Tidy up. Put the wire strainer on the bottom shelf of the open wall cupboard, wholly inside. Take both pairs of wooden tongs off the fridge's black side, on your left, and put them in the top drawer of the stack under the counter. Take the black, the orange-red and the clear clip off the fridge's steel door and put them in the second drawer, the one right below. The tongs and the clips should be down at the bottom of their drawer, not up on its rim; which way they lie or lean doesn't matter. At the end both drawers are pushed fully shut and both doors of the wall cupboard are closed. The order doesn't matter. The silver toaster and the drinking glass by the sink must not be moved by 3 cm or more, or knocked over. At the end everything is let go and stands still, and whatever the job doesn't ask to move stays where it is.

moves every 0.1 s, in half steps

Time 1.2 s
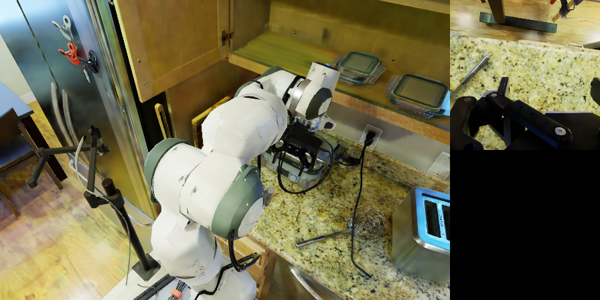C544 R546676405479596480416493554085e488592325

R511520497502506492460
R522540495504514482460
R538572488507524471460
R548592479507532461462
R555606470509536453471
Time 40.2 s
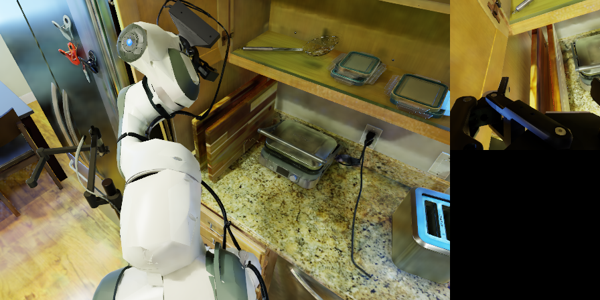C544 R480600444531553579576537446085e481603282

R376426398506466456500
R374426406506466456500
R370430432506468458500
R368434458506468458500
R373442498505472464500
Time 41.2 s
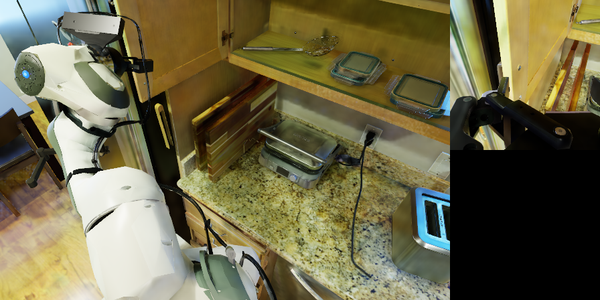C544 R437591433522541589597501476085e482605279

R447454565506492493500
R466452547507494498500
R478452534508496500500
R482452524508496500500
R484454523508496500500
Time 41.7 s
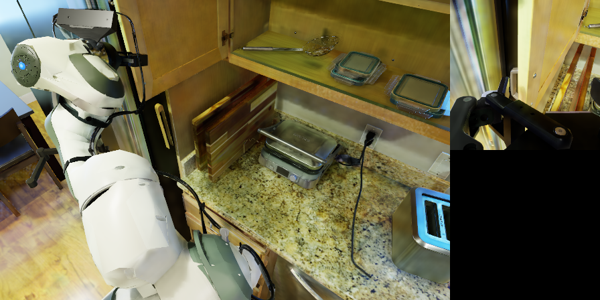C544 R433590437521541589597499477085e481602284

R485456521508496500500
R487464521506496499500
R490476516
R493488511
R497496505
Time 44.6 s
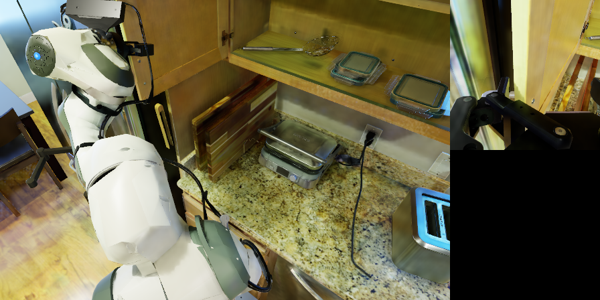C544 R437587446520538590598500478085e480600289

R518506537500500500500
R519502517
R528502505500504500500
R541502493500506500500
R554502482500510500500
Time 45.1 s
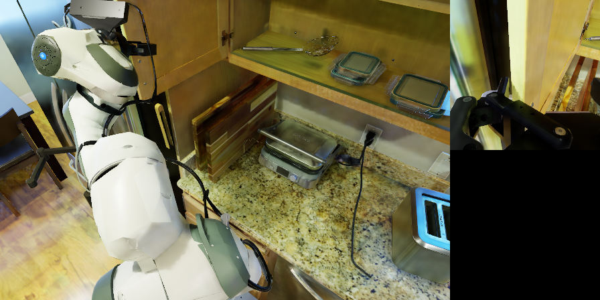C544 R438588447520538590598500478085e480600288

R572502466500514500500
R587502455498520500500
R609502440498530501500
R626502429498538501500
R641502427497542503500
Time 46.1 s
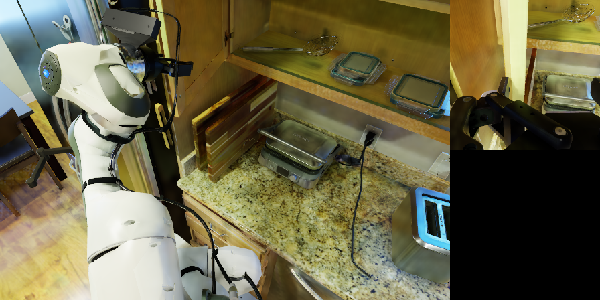C544 R471587422547538580586500449085e481612269

R681502476500538502500
R682502486500534500500
R682502503498528500500
R500500500500500500500
R500500500500500500500
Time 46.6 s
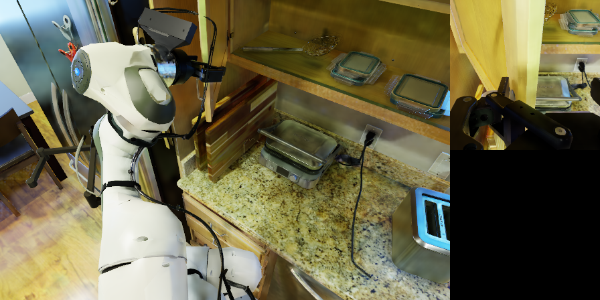C544 R489587418556537574579501439085e480616266

R443496497500490498500
R462498495
R484500496
R490502500
R492502500
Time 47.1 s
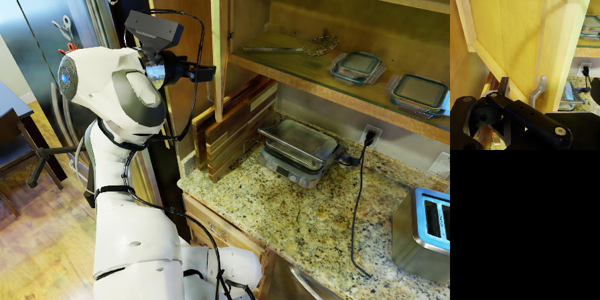C544 R484587418555535576581499442085e480616265

R492502500
R492502500
R494502501
hold
hold
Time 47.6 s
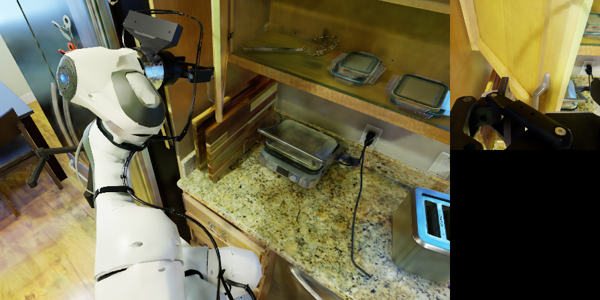C544 R483587418553536576582501443085e481616265

hold
hold
hold
R499500504
hold
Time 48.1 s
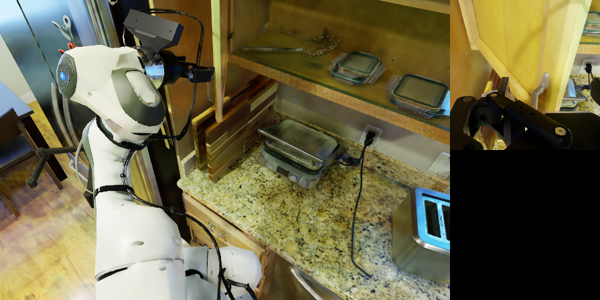C544 R483587418554537576582501442085e481616265

hold
hold
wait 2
R516502502500504500500
R533502508500508500500
R553504513500512502500
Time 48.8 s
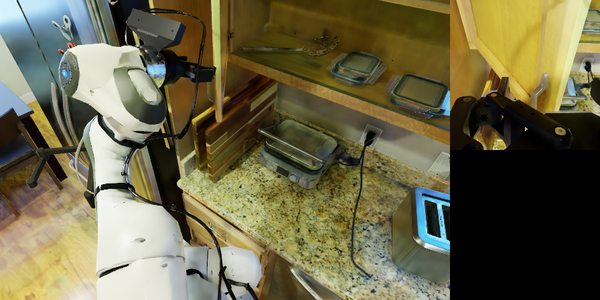C544 R485588418554538575581502441085e481615266

R566502518498514500500
R566500518498516500500
R560496516501514496500
R541492510501510494500
R527490507503508495500
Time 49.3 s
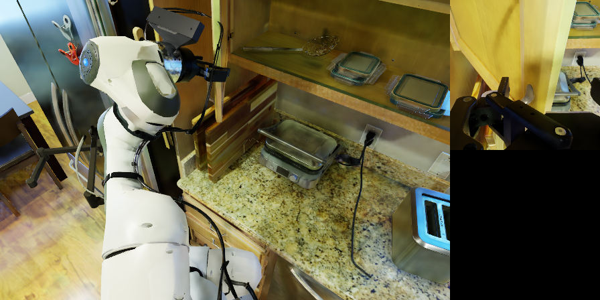C544 R493590421557542571577502436085e480613268

R516488502503504495500
R512486501504504493500
R512486501504504493500
R512488501504504493500
R510490500503504495500
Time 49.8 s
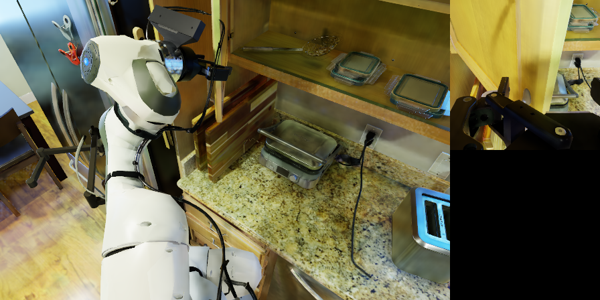C544 R494588421559540570576502435085e479613268

R506494501
R501496502
R498498501
R495498503
R497498503
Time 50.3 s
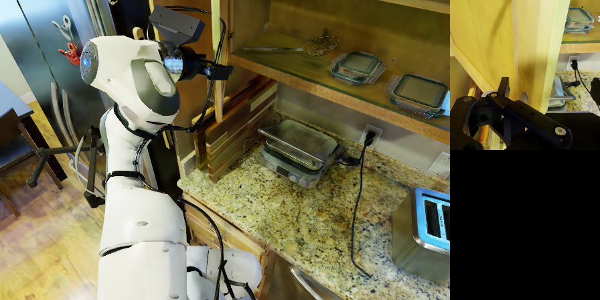C544 R495588421560539570575501434085e478613268

hold
hold
R516500502
R531502499
R551502500498500500500
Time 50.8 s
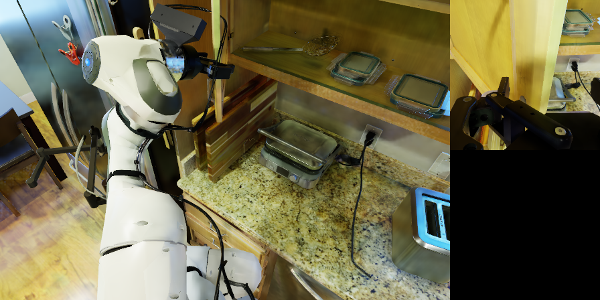C544 R497587421561538570575502434085e478613269

R564506499499500498500
R578508500497500497500
R588510501497500497500
R602512502497502497500
R610512506
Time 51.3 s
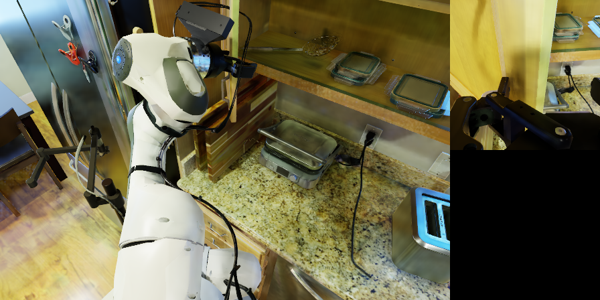C544 R512586422563538568573503431085e480613269

R613512511495500497500
R613512517495500497500
R613512525495500497500
R614512531495500497500
R614512540492498498500
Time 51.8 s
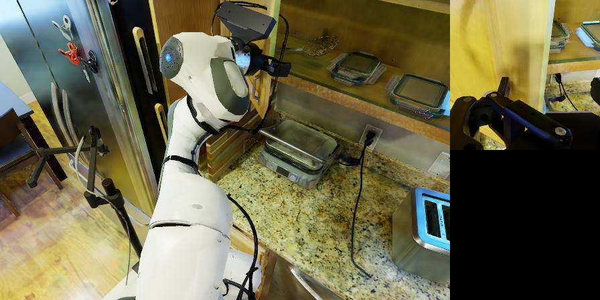C544 R534587425565537567571503429085e482610272

R614508548492498498500
R610504555494498499500
R607500561495498497500
R600500563495498497500
R595498566495498497500
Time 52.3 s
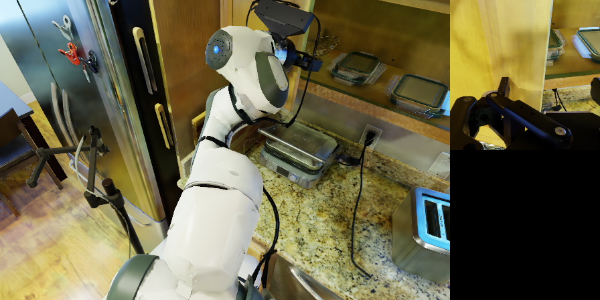C544 R554589433565538566570503429085e485603282

R589498567495498497500
R585498568495498497500
R578498568495498497500
R572496567495498497500
R562496566495498497500
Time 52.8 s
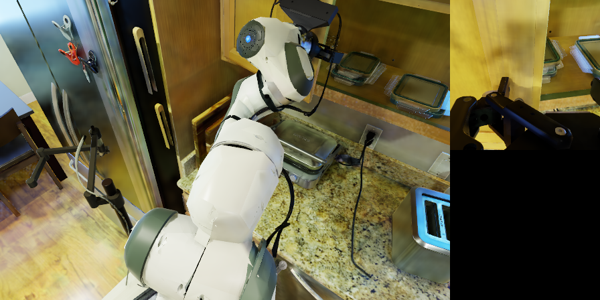C544 R569589443566538565569503428085e489597295

R554496565495498497500
R545498562497496497500
R537498558496496499500
R531498551496494499500
R524498547496494501500
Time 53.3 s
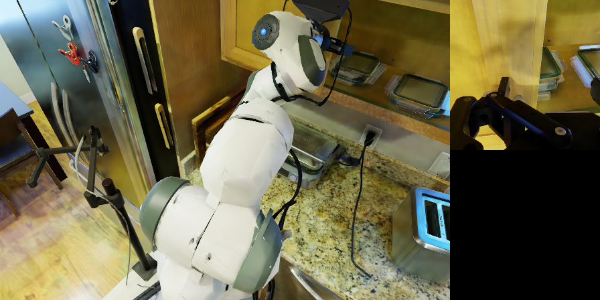C544 R578589451568537564568501427085e492594306

R512498534496494501500
R504500526496494501500
R496500518498494501500
R493502513498494501500
R492502508497494503500
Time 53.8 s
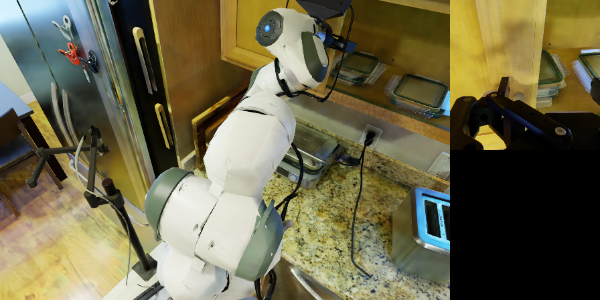C544 R580588454568537564568501427085e493593309

R492502508497494503500
R494502507498494501500
R497502505
R498504501
hold
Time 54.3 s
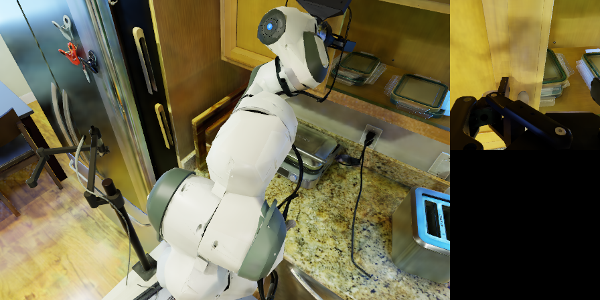C544 R579588455566538565570500429085e494593309

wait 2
R491502479
R481500458
R471500425501502502500
R462502394
R460506367503506505460
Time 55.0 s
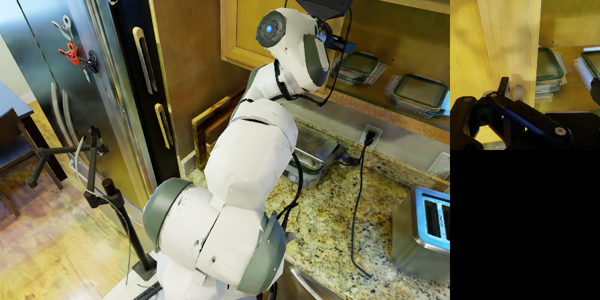C544 R577587449565537566570503429083e493595303

R464508351504508507460
R472512341508510508460
R480514337510512511460
R491516331515516514460
R498514327518518519464
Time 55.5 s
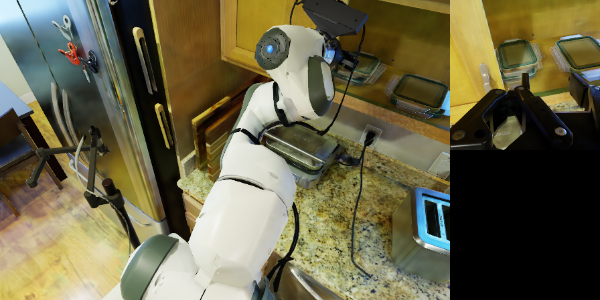C544 R576585424566536566566512426040e488603282

R510514319525522525473
R517514317528522527483
R522514314532524530492
R522514314532524530500
R520514315534524531500
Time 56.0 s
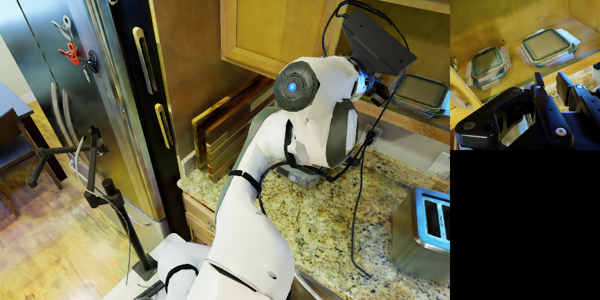C544 R584583392569535564553535423018e482617265

R519512319534524531500
R518512321534524531500
R520510322533524533500
R520510324531524532500
R522506324532524530500
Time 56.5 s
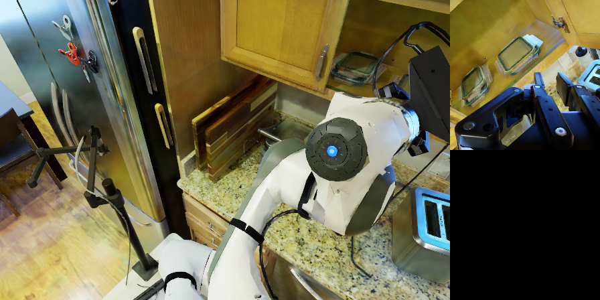C544 R591583359571534562535559427018e475631254

R524500325534526531500
R526498325534526531500
R528498326533526533500
R527496328531526532500
R532494331533526533500
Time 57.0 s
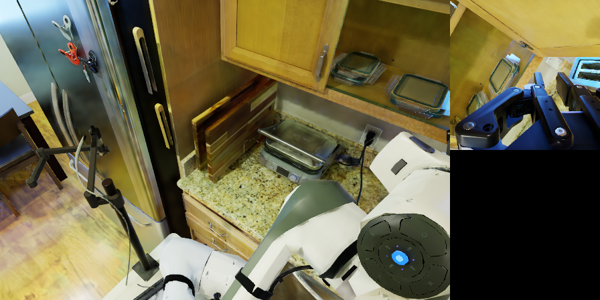C544 R599582327573533559515577438018e471640251

R536494334533526533500
R548494343535526535500
R560494354535528535500
R576494372534528537500
R592492391534528537500
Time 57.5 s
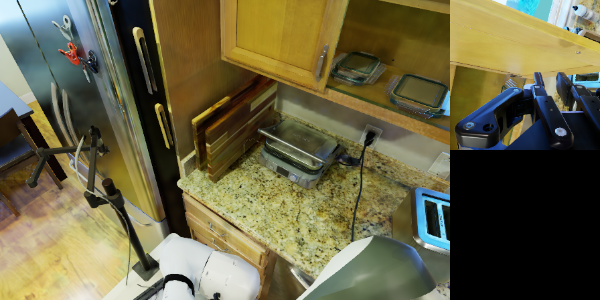C544 R611582298575533557492590458018e473640250

R603490416532528539500
R607488431530526536500
R590486450523524532500
R571484462518520527500
R539486474512516519500
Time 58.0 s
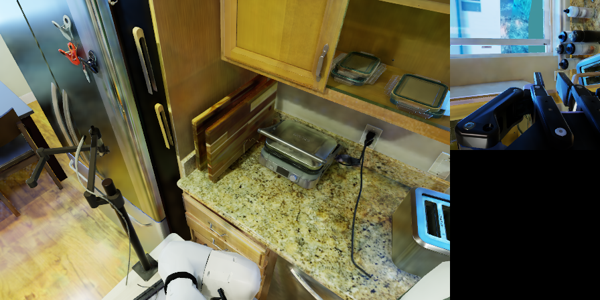C544 R629582288576535555474594476018e483633252

R517488481505512514500
R499492485502508511500
R495494486502508511500
R493498488500506508500
R492498490500506508500
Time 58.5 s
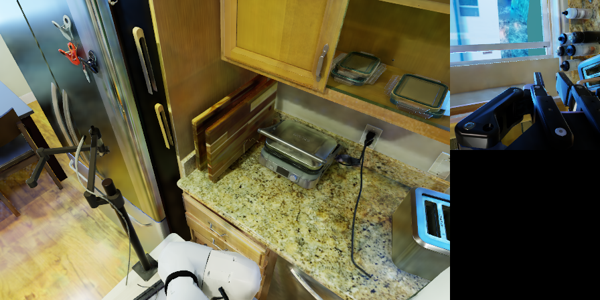C544 R631581286576536554471593479018e485631254

R494498492501504506500
R493498494499504506500
R494498499
R494500499
hold
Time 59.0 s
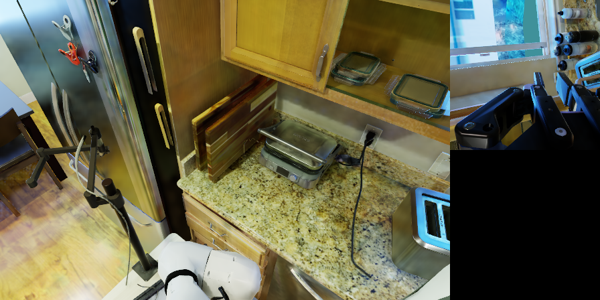C544 R630580286576538553468592479018e485629255

hold
hold
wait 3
R505506512
R511508523
R519512531
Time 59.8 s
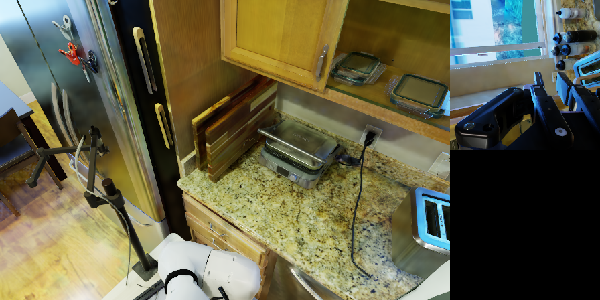C544 R630581287575540553467592478018e485629255

R527512535501502496500
R534510539
R538510540503502495500
R526508537
R512504534
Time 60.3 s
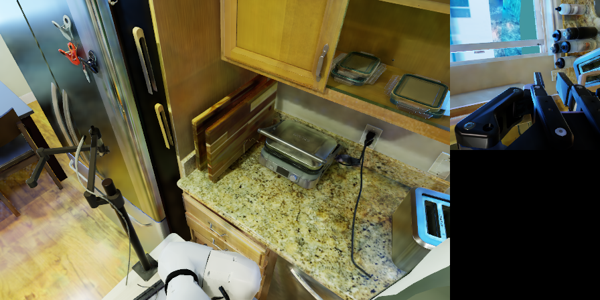C544 R632585294575540553467592478018e486629255

R496500524503500495500
R482496516
R468494515503498495500
R455494516503498495500
R441494523503494495500
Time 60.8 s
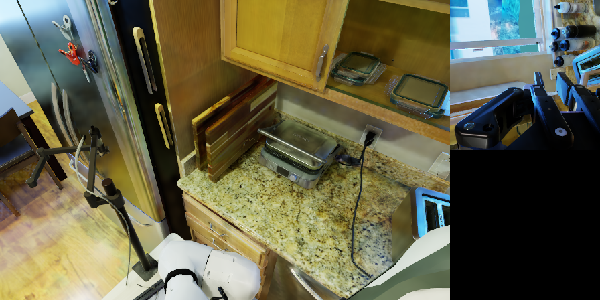C544 R629585297575541552467591477018e483629255

R431496531505490495500
R414498543505482495500
R396500555507476498500
R382500570507472498500
R374500581509470498500
